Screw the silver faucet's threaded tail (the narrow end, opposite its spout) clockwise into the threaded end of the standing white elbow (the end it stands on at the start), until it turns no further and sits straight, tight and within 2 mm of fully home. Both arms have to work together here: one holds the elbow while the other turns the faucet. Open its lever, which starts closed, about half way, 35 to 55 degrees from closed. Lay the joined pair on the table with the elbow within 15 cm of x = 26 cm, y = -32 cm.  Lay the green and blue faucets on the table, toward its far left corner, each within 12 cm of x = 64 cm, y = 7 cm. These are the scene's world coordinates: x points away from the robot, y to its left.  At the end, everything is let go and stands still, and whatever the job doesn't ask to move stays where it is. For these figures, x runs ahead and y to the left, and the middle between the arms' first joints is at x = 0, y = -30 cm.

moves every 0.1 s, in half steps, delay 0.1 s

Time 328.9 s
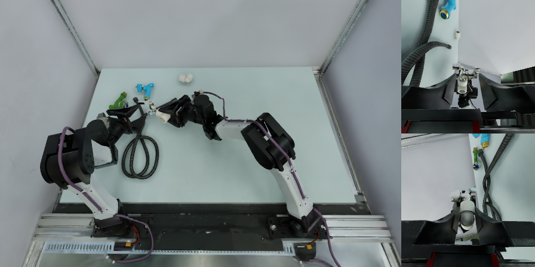C559 R457685386414520546513597481038 L435683388540513591482404522058

R504524497494498499490 L517496519502522501490
R504522497495498497490 L514492521504516502492
R502522496495500497490 L513488526505510503495
R502522496 L513484526507506504500
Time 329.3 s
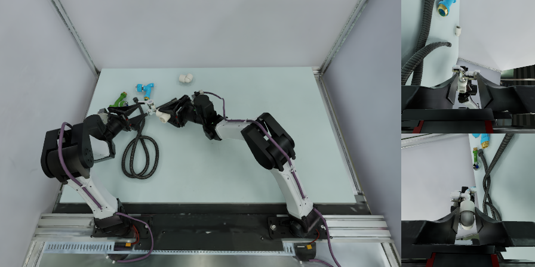C559 R457685386414520546513597481038 L435684390548513587482405525048

R502522496 L515484527507506504500
R502522496 L514486528507504504500
R499520493 L511486531505502503500
R499520490 L506486526505500503500
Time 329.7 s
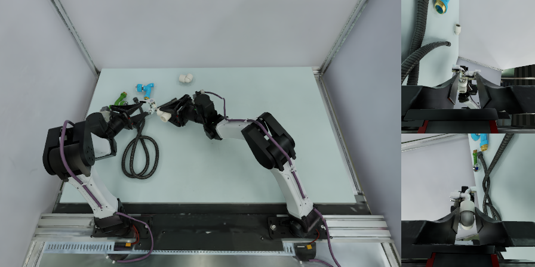C559 R458685387414520547512597480038 L438684392550513586483405525044

R497520489 L504486525505500503500
R496518486496494498490 L504484525505500503500
R496518486496494498490 L504484525505500503500
R494516485498494499490 L506484526505500503500
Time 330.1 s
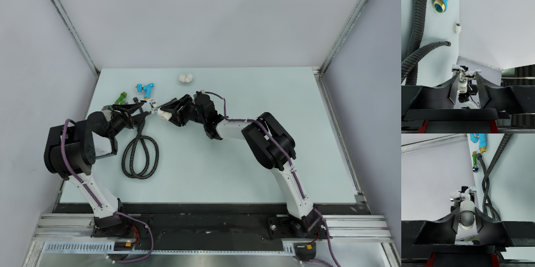C559 R459685387415521548512597480038 L439685393551513585483405525044

R493516487498494499490 L503484524505498503500
R493514487498494499490 L501482523507498504500
R493508487 L501478523507498504500
R492500489 L499476522509498505500
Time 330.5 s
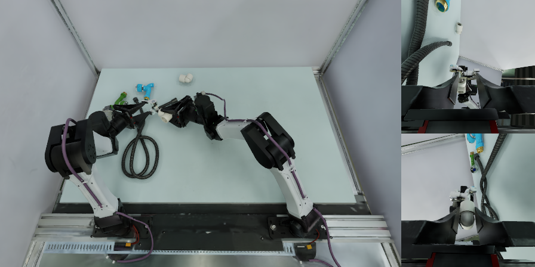C559 R459687387415522548513597478038 L439685393551514585483405526044

R494494490 L496476523510498503500
R493492492 L497478521510498503500
R496492498 L498488512505498503500
R507494517504508500490
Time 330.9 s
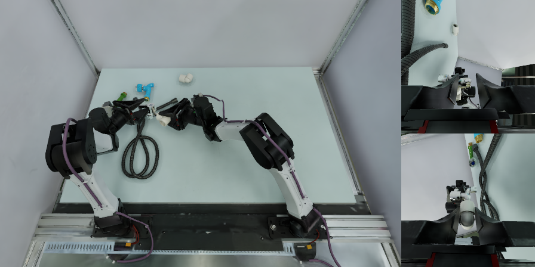C559 R456688383412522541514596478038 L439682396551512585484404523044

R515494531504512500490 L497502496
R517494532504514500490 L500502496
R514494528503512499490 L500502496
R511494522503510499490 L500502496
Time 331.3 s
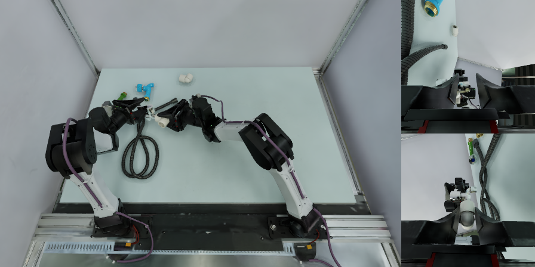C559 R456688382412522541514597478038 L439682397550512586484404522044

R509496516503506499490 L500502496
R508494511 L500502496
R503494506 L502502496
R500494500
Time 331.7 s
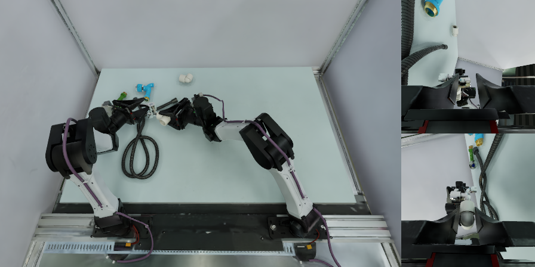C559 R457688385413522545514597479038 L439682397550512586484404522044

R497494496
R496494495
R496494495
R496494495
R497494496
R498494499
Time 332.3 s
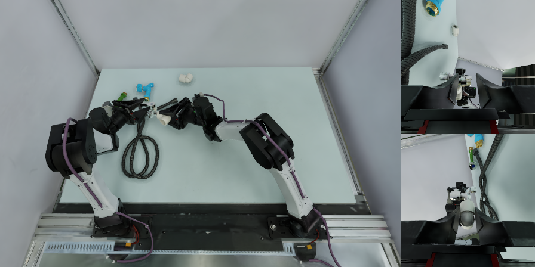C559 R457688385414522545514597479038 L439683397550512586484404523044

R500494500
R500494500
R498494499
R498496499 L498496499500500500488
R498494499 L499492502500500500488
R500494500 L499492502500500500460
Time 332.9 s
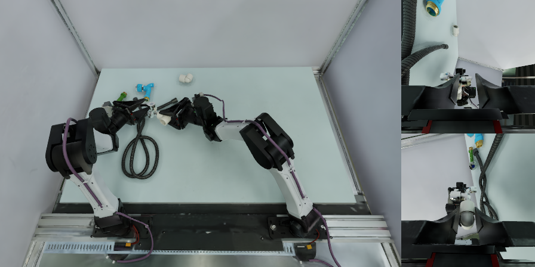C559 R457688385414522545514597479038 L439683396550512586484404523037

R500494500 L499492502500500500467
R500496500 L499490502503500499479
R499492502 L500492500501502498487
R499490502 L500492500501502498487
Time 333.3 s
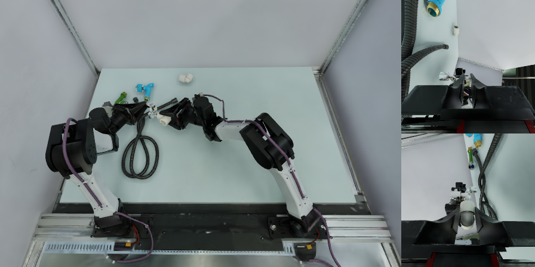C559 R458688385414523545515597479038 L439683397550513586484404523014

R499490502 L502492501501502498487
R497492501 L500490496501488503490
R497492501 L496490491500476504490
R497492501 L492490486499462506490
R499492502 L491490488498456508490
R500494504 L491492491498454508490
R502494505 L494492490498454508490
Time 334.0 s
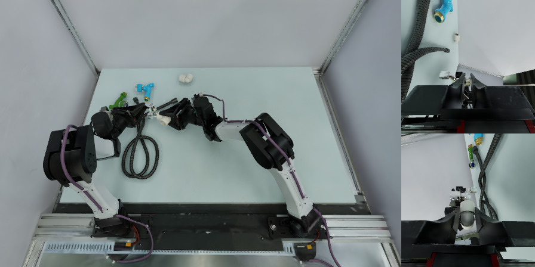C559 R457688384413523544515597479038 L438682394534516593484404522014

R502494505 L494494490498452508490
R500494504 L495494488496452507490
R500496504 L493494487497452505490
R500496504 L494496485495452504490
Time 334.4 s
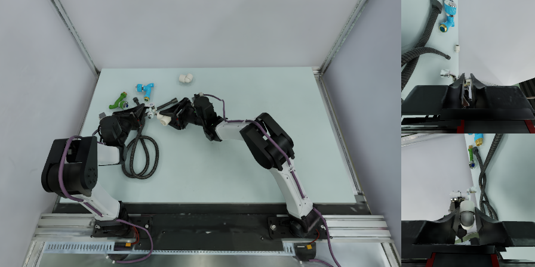C559 R458688384413522544514597479038 L437681392511518598486403520014

R502496505 L495498484496452503490
L495500484496452503490
L496500482496452503490
L497500480496452503490
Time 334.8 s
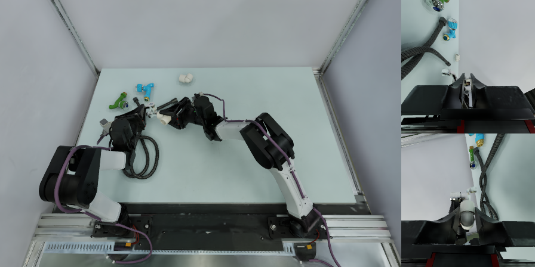C559 R458688385413522544514597479038 L437680390488520597486403518014

L497502485497464501490
L497502489498478499490
L497502496499490497490
L498502499498494495490
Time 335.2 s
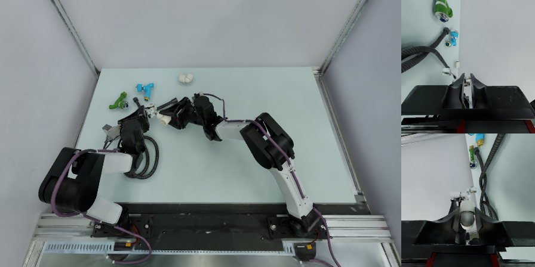C559 R458688385413522544514597480038 L437680388473520594486402517014

hold
hold
hold
hold
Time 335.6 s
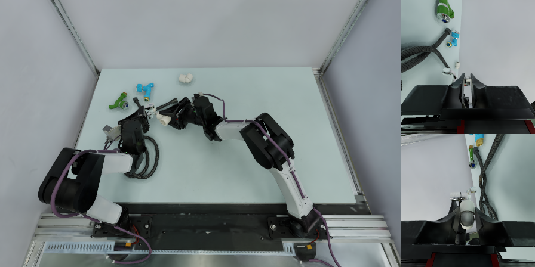C559 R457688384413523544515597480038 L437681387471521593485403517014

R499496502
R499496502 L503496504
R501494503 L503496504
R501494503 L502496501
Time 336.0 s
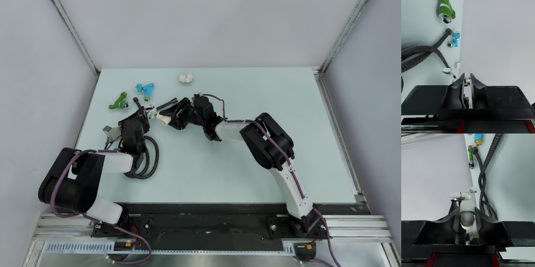C559 R457688384413523544515597479038 L437681387471522593484403518014

R501494503 L502496501
R499496502 L502496501
R499496502501502503528 L502496501
R501496503501502503528 L502496501
R501496503501502503526 L502496501
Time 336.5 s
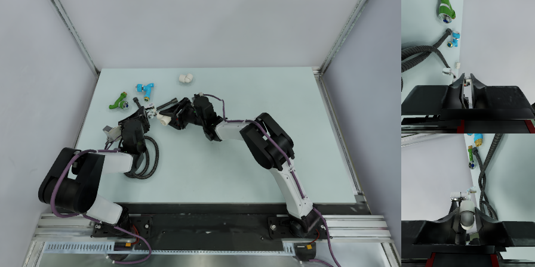C559 R457687385414522546513597479050 L437681387471522593484403518014

R501512489500494496500 L499492502
R499520486501492494500 L499494502
R499520486501492494500 L499494502
R499520486501492494500 L499494502
R500518487501492494500 L499496502
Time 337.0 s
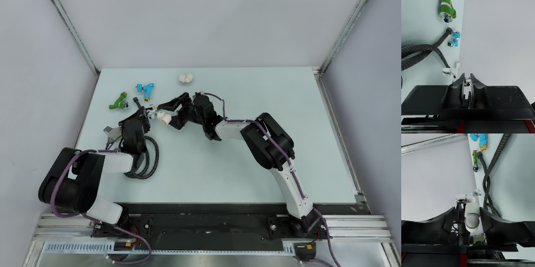C559 R458685387415520548510597479065 L437681387471522593482403518014

R500518488498494495500 L499496502
R525512475498494495500 L499494502
R550506463496496495500 L499496502
R574500452496496495500 L499496502
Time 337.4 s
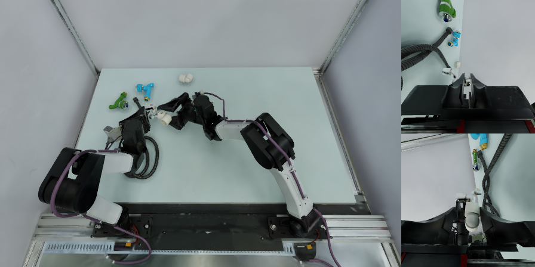C559 R458685385414520546512597480065 L438681387472522593484403518014

R583492452 L499494502
R587494466500502500500 L521498495492506510490
R589506471500504500500 L542500486480512521490
R585518494503508504500 L559502480469516531490
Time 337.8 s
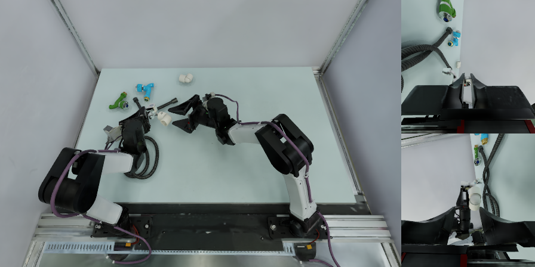C559 R470680378413519546511598482065 L439682387473523593486403520014

R585526515507510508500 L564500478465518535490
R581526540512514511500 L555510475460514540490
R578526549513516514500 L548528471454512543490
R573528554515518515500 L544540465449510547490
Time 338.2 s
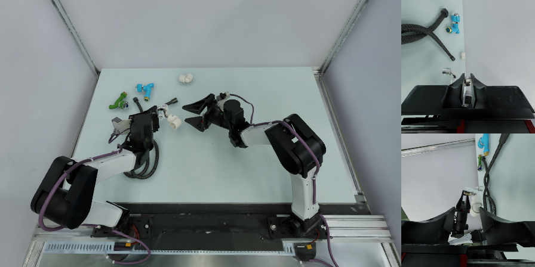C559 R483677382416510553505599489065 L452678385481530594502405531014

R569544554510518515500 L543540462448512549490
R569562554506518515500 L539536462450510550490
R571566554503518515500 L534536462450510550490
R551560537499512511500 L533542461449510552490
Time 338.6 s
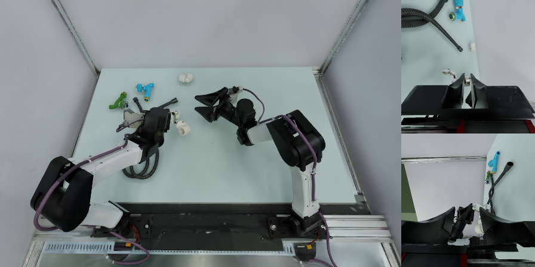C559 R494674391421494561495600503065 L463678382485543589522414546014

R529552518494506506500 L531552455447510555490
R508546502489502503500 L530554453446510557490
R499546497487500502500 L526550453448512558490
R496554498484500500500 L521544452450512559490
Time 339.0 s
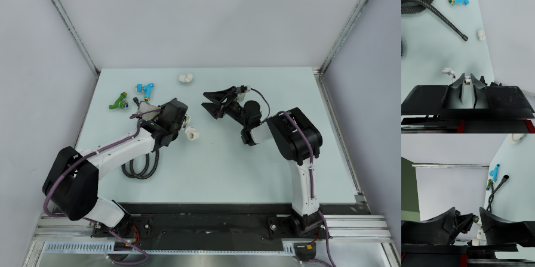C559 R500674395425487565491599509065 L475680379485556581541429557014

R496560498480500498500 L518542451451512560490
R496560498481500497500 L516538450450512562490
R495548497484498496500 L515538447450512562490
R496532495490498497500 L511538447451514564490
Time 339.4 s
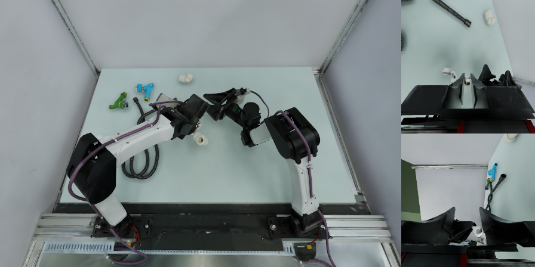C559 R500678395425489565490599505065 L487682376483567572558448563014

R495516497494498499500 L506538444450514566490
R497508496 L494550444454514564490
R496506498 L487560445458512561490
R498504499 L464570449466508550490
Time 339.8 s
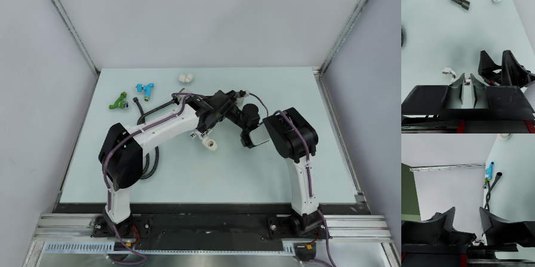C559 R500681395424492565490600502065 L498685374476575562571470563014

L454566459475504541490
L449556468482502533490
L449542472486500529490
L453544474487500527490
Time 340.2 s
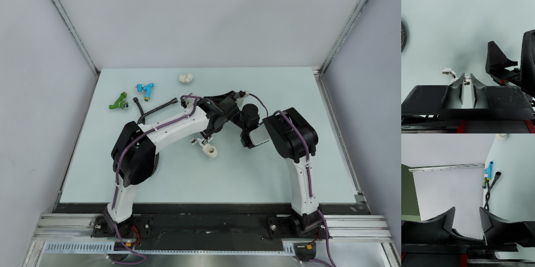C559 R500681395424492565491600501065 L499692371472577557576481563014

L455546478488500526490
L457548479488500526490
L457548479488500526490
L457548479488500526490
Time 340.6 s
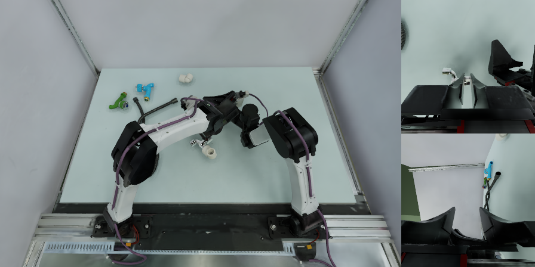C559 R500681395424492565491600501065 L498694370471577557576482563014

L455540478488500526490
L455538478489500524490
L455536478489500524490
L456536476488500526490
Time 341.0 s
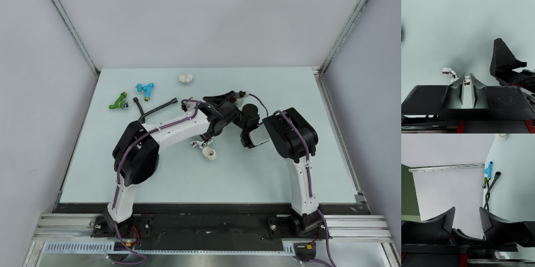C559 R500681395424493565491600501065 L498697370471577557576482563014

L455532478488500526490
L455530478489500524490
L455528478489500524490
L456528476488500526490
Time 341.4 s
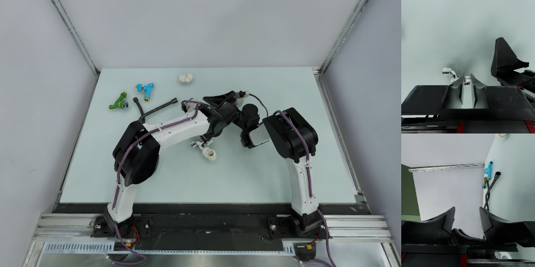C559 R500681395424493565491600501065 L499698370471577557576482563014

L456524476488500526490
L455524478488500526490
L456522476489500524490
L459516480490498522490
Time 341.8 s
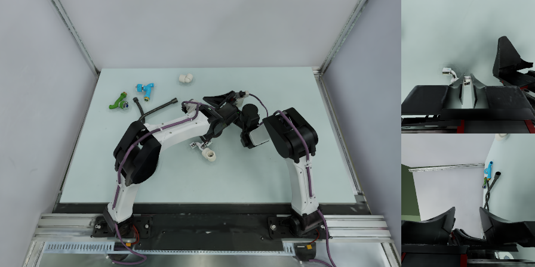C559 R500681395424493565491600501065 L498700370470577556576484563014

L467508485493498517490
L479500493496498511490
L488496498499500506490
L496494500
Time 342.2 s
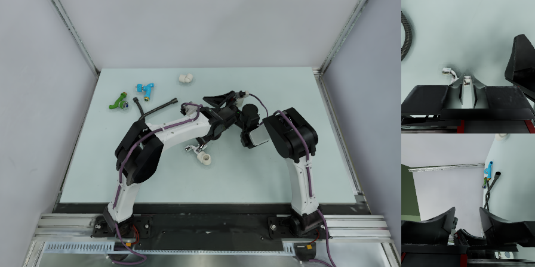C559 R500681395424493565491600501065 L493702367464577553577493563014

L501494503
L503496504
L504496502
L504496502
L504496502
L504496502
L503496504
L504496502
L504496502
L504496502
L502496501
hold
L502496501
hold
L502496501501498498529
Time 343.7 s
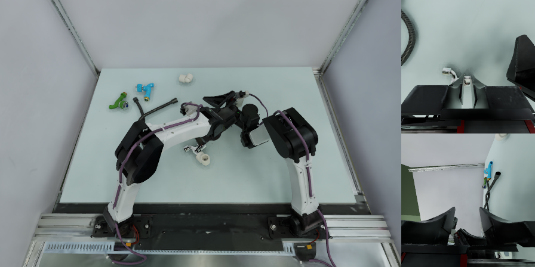C559 R500681395424493565491600501065 L493702367463576553577494563014

L502496501501498498529
L502498501501500498527
hold
hold
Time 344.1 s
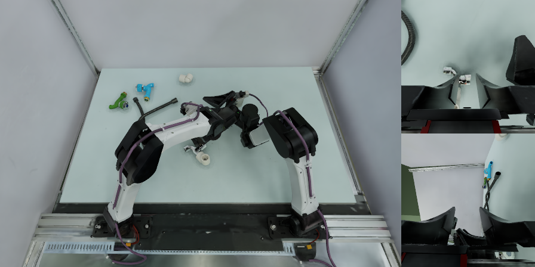C559 R500681395424493565491600501065 L493702367463576553577494563042

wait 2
L505472491
L511446483
L516420479501498498518
L517404473501498498518
L513404464499498502535
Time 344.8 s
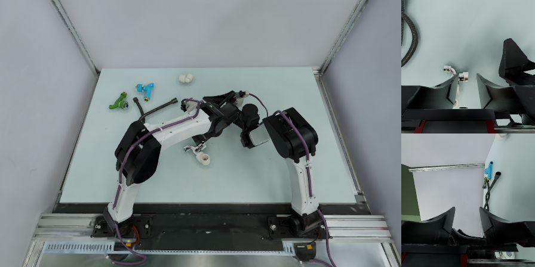C559 R500681395424492565491600501065 L495695368464576554577492563053

L506412460497498505523
L496444466494498506516
L489474474493498508500
L485502478493498508500
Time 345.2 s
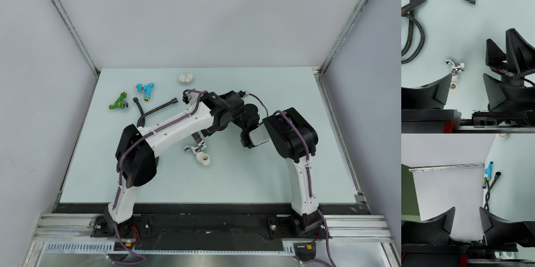C559 R500681395424492565491600501065 L498681365466576555577489562082

L491506484496498507500
L497504489
L496504491
L497504494
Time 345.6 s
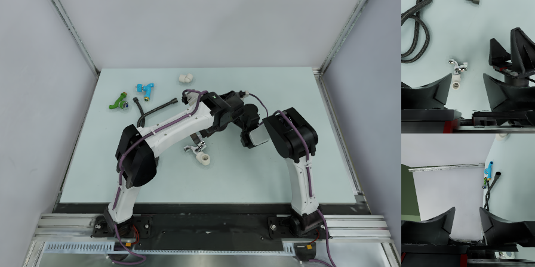C559 R500681395424492565491600501065 L497681363464576554577492563082

L500504496
L501504498
L503504499
L502504501
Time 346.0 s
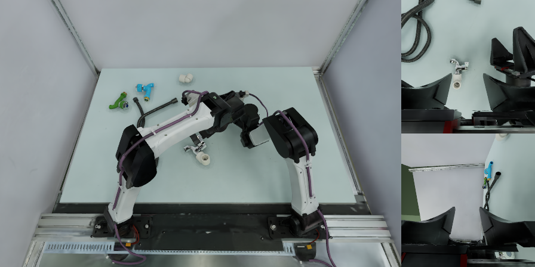C559 R500681395424492565491600501065 L497681363463576553577493564082

L499504502
L500504500
L502504501
L502504501
L502504501
L502504501
L502504501
L502504501
L502504501
L502504501
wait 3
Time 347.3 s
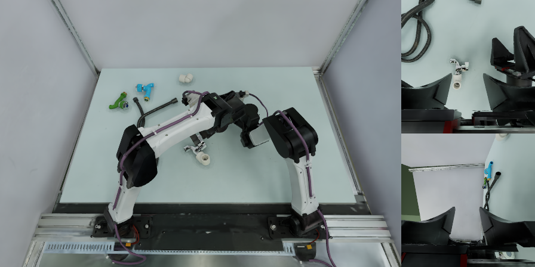C559 R500681395424492565491600501065 L496681363462576553577493564082

hold
hold
hold
hold
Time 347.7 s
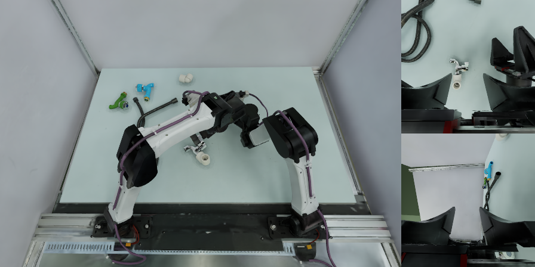C559 R500681395424492565491600501065 L497681363463576553577493564082

hold
hold
hold
hold
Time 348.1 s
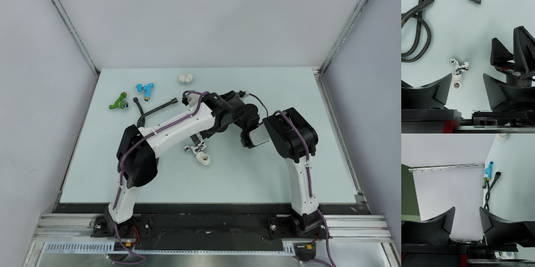C559 R500681395424492565491600501065 L497681363463576553577493564082

hold
hold
hold
hold
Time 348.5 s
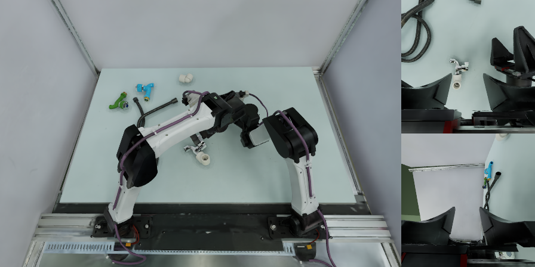C559 R500681395424492565491600501065 L497681363463576553577493564082

done
